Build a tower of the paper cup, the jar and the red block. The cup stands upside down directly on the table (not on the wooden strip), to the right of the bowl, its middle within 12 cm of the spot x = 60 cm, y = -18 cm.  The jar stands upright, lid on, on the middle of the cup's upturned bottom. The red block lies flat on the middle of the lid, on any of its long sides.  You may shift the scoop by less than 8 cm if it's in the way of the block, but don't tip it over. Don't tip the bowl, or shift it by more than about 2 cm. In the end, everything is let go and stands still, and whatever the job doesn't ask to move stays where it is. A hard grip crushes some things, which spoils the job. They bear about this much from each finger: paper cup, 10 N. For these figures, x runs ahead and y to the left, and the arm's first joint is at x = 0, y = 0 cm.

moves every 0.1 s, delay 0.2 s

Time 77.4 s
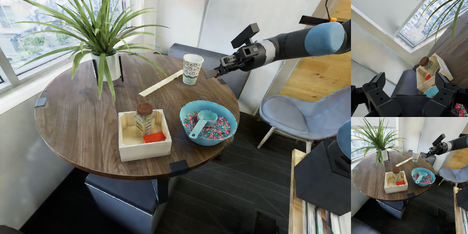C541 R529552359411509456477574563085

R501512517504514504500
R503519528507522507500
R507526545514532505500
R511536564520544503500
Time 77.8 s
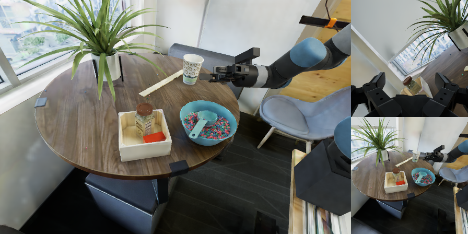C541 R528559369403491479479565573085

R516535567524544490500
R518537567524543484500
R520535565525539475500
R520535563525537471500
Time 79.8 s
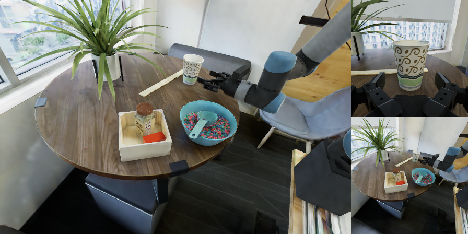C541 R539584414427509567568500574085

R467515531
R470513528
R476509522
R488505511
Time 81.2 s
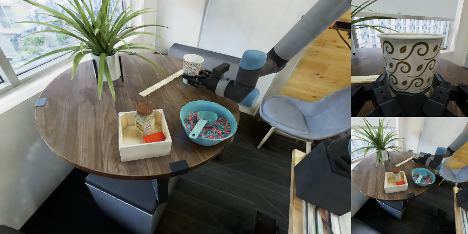C541 R525589428427509567568500574068

hold
R500486500
R500471500499500501500
R500460500484502514500
R500459500470504528500
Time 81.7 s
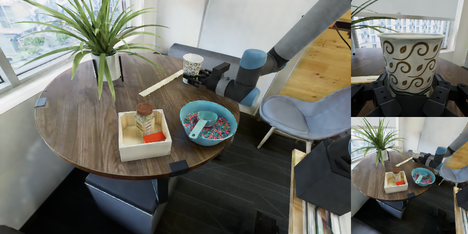C541 R525586428427509567568500574068

R499467501459506539500
R499474501458507541500
R499485502458508541500
R500489502458508541500
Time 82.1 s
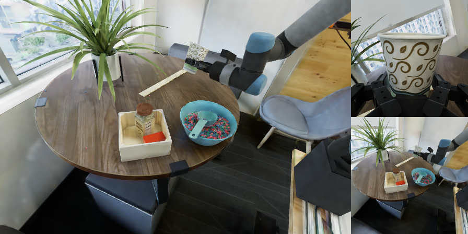C541 R525575428427510568563548561068

R499494502459508542500
R499495502459508542500
R499496501459508543500
R500497501459508542500
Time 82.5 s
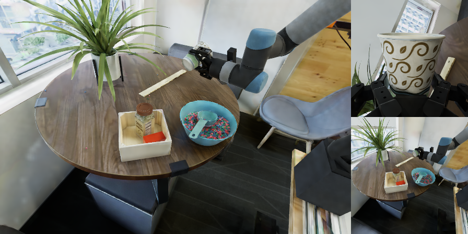C541 R525573428429509570529594516068

R499497501460507543500
R499497502461507543500
R499499502461507544500
R500503501460507544500
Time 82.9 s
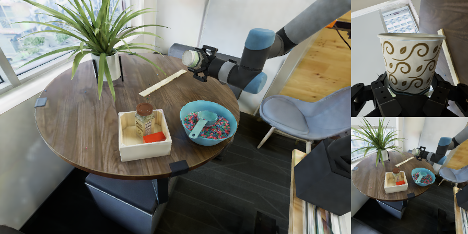C541 R525573428431509572476591465068

R499507501460506543500
R499509500461505543500
R499507500469504534500
R500504500476503526500
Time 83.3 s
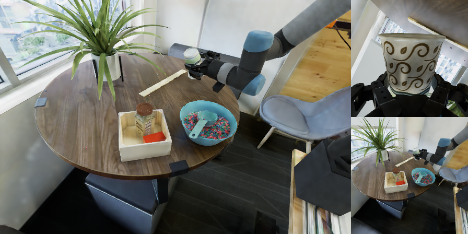C541 R525575428433509573432530434068

R500501500488502513500
R500500501495501506500
R499500501
hold
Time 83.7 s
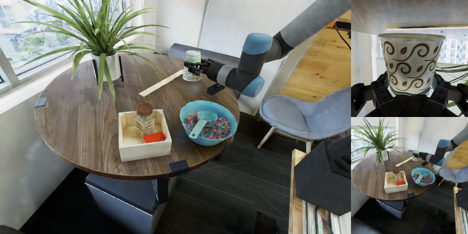C541 R525576428433509574426499433068

hold
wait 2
R500504500
R500509500
R500513500
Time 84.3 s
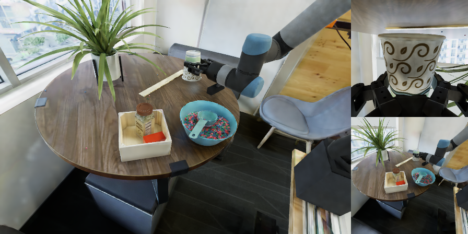C541 R525576428433509574426500433068

R500514500
R501510500
R501505499
R501501499500500500517
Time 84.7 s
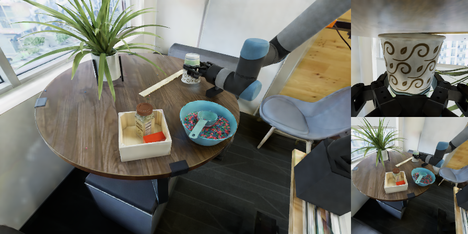C541 R524580429433509574426500433068

R501501499500500500517
R501501499500500500516
hold
hold
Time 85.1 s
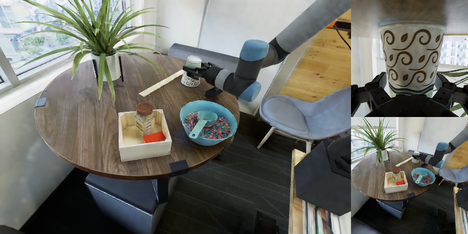C541 R524580428433508574426500433085

hold
hold
R502486497502498500500
R504472495505496500500
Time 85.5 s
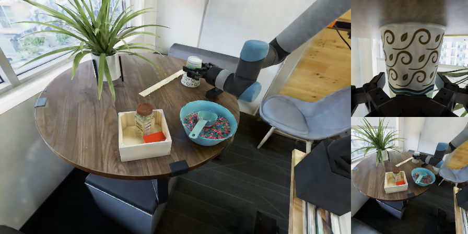C541 R525580428433508574426500433085

R501453480516484501500
R497444467525474501500
R488450447532463503500
R482462437532460504500
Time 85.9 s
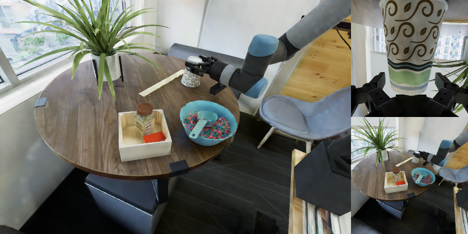C541 R525568422421497562438511422085

R478480428530457503500
R478488427527457502500
R477496426526456498500
R475499427527456495500
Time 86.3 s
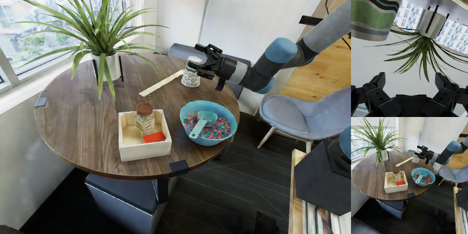C541 R519558401404480517476538411085

R472499429532456489500
R471500431535457485500
R470499438539460480477
R469501444542464477477
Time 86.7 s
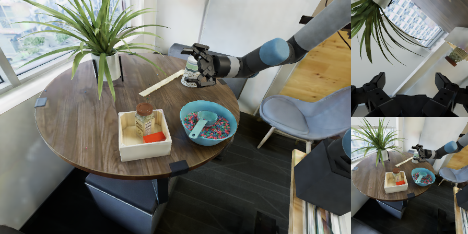C541 R510557375410493458527567431085

R469501453546469474478
R470502459547472474493
R473503466549477473500
R474502471549479472500
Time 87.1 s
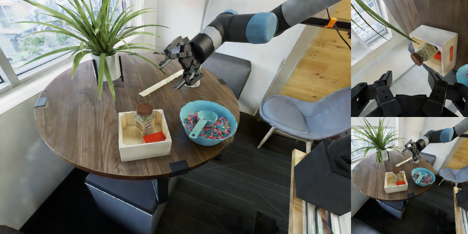C541 R498560353447554435571570500062

R477502473551482472500
R477502473551483473500
R483509477540487480500
R487514482529490486500
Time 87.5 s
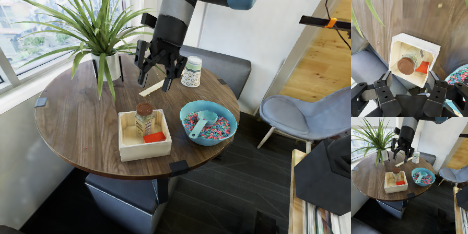C541 R491562345482593468582532547062

R494512490513495493500
R496504494505498497500
R499498499
R499499500
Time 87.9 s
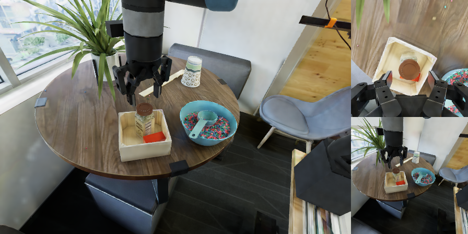C541 R487566339500600500579500562062

hold
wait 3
R499510500500497500500
R499520500500495500500
R500536499500492500500
